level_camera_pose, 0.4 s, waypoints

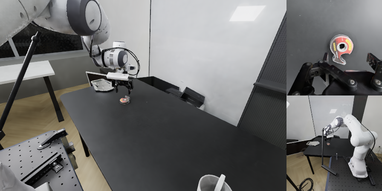R -142 451 861, -1 100 2, -97 -2 23, 88. Camera 518, 0 48 88, 100 0 0
R464613465499600502403498523088

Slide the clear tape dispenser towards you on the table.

R465627464500600500403500523088
